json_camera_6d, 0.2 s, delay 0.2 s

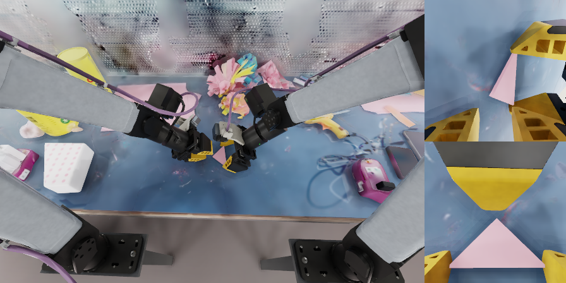R 39 39 524, -67 47 57, -7 -81 59, 70. L -18 34 510, 72 38 57, 69 -46 -56, 22. Camera 461, -2 -59 -81
{"right": {"position": [0.039, 0.039, 0.524], "rotation": [-0.737, -0.358, -0.573, -0.065, -0.806, 0.588], "gripper": 0.070}, "left": {"position": [-0.018, 0.034, 0.510], "rotation": [-0.053, -0.801, 0.597, 0.687, -0.463, -0.560], "gripper": 0.022}}

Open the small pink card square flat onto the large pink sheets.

{"right": {"position": [0.039, 0.039, 0.524], "rotation": [-0.737, -0.358, -0.573, -0.065, -0.806, 0.588], "gripper": 0.069}, "left": {"position": [-0.012, 0.037, 0.518], "rotation": [-0.059, -0.800, 0.597, 0.691, -0.464, -0.554], "gripper": 0.022}}
